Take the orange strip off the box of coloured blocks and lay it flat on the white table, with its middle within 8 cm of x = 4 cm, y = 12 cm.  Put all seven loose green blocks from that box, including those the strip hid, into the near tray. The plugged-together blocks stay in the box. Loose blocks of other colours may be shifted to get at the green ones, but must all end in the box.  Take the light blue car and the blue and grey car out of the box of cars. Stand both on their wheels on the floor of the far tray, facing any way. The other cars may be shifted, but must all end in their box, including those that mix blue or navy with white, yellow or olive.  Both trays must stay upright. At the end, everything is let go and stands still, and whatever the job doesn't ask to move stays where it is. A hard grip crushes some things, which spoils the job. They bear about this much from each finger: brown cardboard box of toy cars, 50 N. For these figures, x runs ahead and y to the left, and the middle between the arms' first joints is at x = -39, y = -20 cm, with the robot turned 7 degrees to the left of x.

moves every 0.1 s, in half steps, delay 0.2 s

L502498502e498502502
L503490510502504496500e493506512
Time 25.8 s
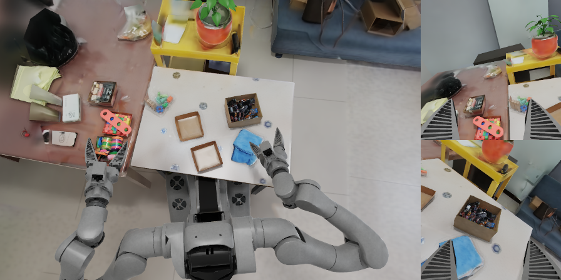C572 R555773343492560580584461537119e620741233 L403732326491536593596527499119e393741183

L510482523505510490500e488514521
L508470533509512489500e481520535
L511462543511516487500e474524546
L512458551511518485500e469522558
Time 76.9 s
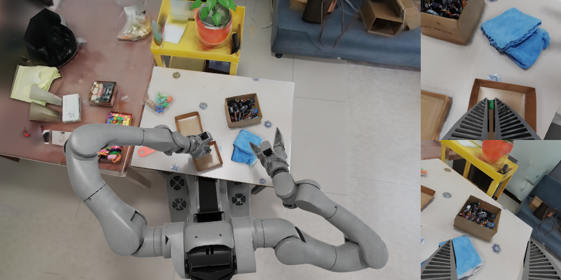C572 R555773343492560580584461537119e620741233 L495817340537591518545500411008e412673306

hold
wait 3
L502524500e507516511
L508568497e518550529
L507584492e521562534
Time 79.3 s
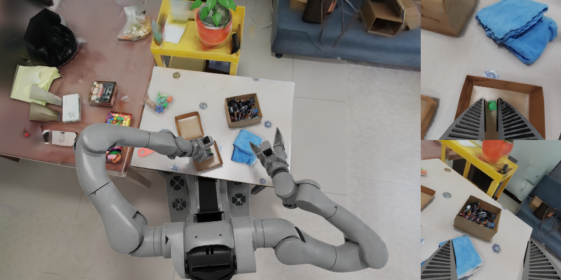C572 R555773343492560580584461537119e620741233 L497829339537591518545499411020e415681311

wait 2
L500488500
L500476500
L500468498
L502466496
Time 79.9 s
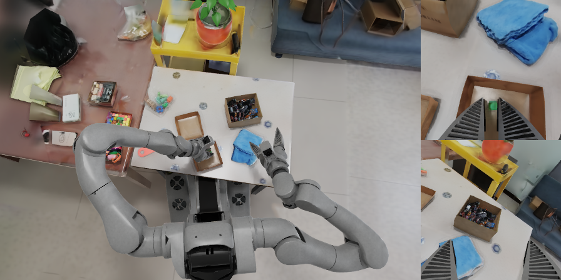C572 R555773343492560580584461537119e620741233 L496827340537591519545500411020e414680310

L500478494
L500478494
L500472494
L502478496
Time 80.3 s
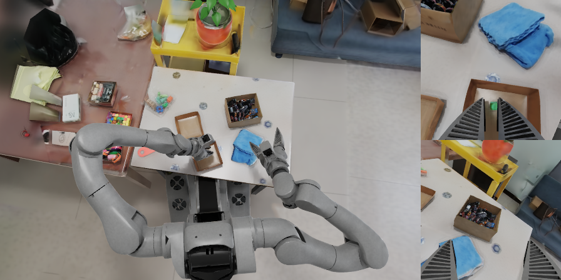C572 R555773343492560580584461537119e620741233 L496822340537591519545500411020e413677309

L502490494
L503496492
L502496494
L502496494
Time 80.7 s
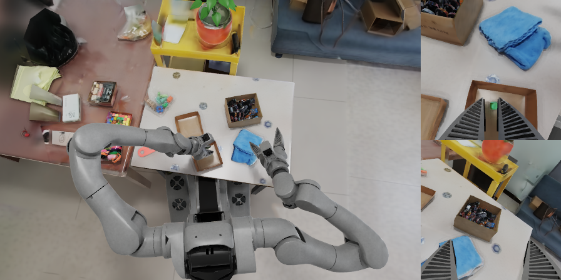C572 R555773343492560580584461537119e620741233 L496820340537591519545500411020e413675308

L502498494
L500498494
hold
hold
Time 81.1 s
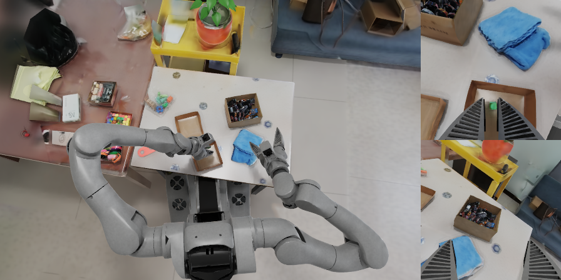C572 R555773343492560580584461537119e620741233 L496820339537591518545500411020e413675308

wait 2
L483498519502494502500e494498498
L431492565504484504500e471492484
L354484623509468509500e440488465
L283470658513454511500e416488443
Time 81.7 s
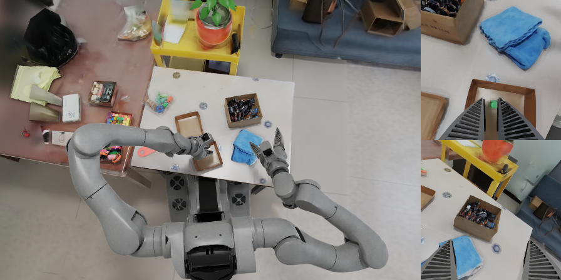C572 R555773343492560580584461537119e620741233 L491819343535591520549500413020e409674305

L231460654511444509500e400492424
L198458623508436505500e393502409
L187466574504432502500e398514398
L205484521500434498500e408526397
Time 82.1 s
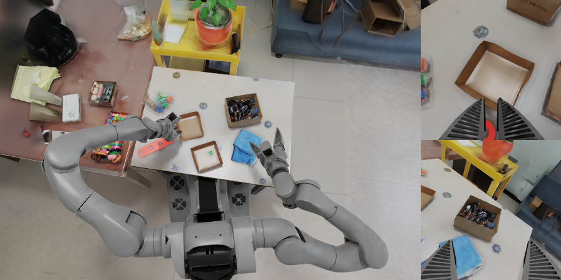C572 R555773343492560580584461537119e620741233 L440814370519592535578508437020e393674292

L249504477497442492500e421538402
L305518453495452490500e439542413
L364524449495462490500e459538435
L421518464496476494500e477524460
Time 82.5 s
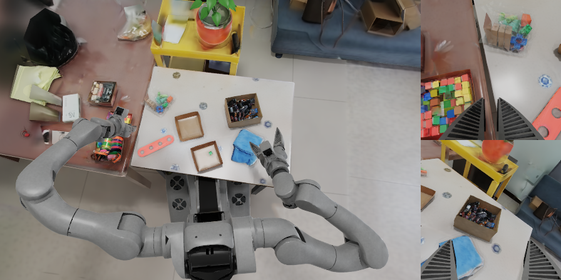C572 R555773343492560580584461537119e620741233 L389815367508593536596503474020e377679275

L465506489500490500500e491510481
L486500499
L490500499
L492500501
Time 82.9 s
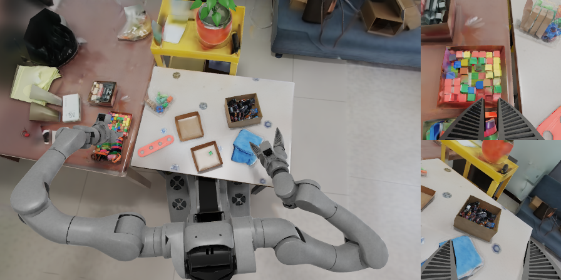C572 R555773343492560580584461537119e620741233 L380817363507593536599499484020e373683268

L492502499
L492502499
L494502500
L496502500
hold
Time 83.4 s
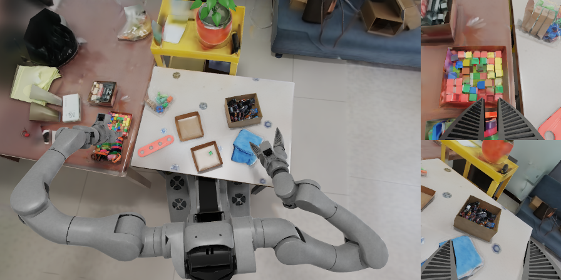C572 R555773343492560580584461537119e620741233 L380817363506593536599500484020e373683268

hold
L495506510502500498479
L492508521504500498479
L494508528506500498500
L496510526
